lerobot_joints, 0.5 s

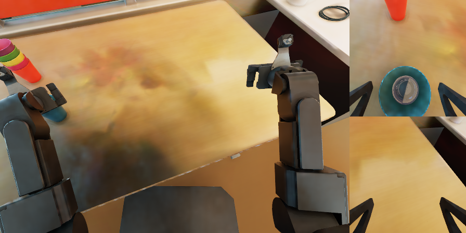R joints -11 10 -2 -106 -3 2 60, 604 -271 134, 84 -8 -54, -1 -99 14, 99. L joints 4 -12 24 107 4 14 -69, 498 456 93, 59 42 -69, 58 -81 0, 98. Torso joints 100. Base. Camera 217 25 508, 49 0 -87, 1 -100 0
{"right_j1.pos": -10.8, "right_j2.pos": 10.4, "right_j3.pos": -1.7, "right_j4.pos": -106.1, "right_j5.pos": -3.1, "right_j6.pos": 1.9, "right_j7.pos": 60.0, "right_grip.pos": 99, "left_j1.pos": 3.5, "left_j2.pos": -11.5, "left_j3.pos": 23.7, "left_j4.pos": 107.0, "left_j5.pos": 3.8, "left_j6.pos": 13.6, "left_j7.pos": -68.8, "left_grip.pos": 98, "t1.pos": 100.0, "forward.pos": 0.0, "left.pos": 0.0, "turn_left.pos": 0.0}

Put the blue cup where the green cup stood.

{"right_j1.pos": -10.8, "right_j2.pos": 10.4, "right_j3.pos": -1.7, "right_j4.pos": -106.1, "right_j5.pos": -3.1, "right_j6.pos": 1.9, "right_j7.pos": 60.0, "right_grip.pos": 99, "left_j1.pos": 3.2, "left_j2.pos": -11.2, "left_j3.pos": 23.7, "left_j4.pos": 105.6, "left_j5.pos": 4.2, "left_j6.pos": 13.6, "left_j7.pos": -67.4, "left_grip.pos": 93, "t1.pos": 100.0, "forward.pos": 0.0, "left.pos": 0.0, "turn_left.pos": 0.0}
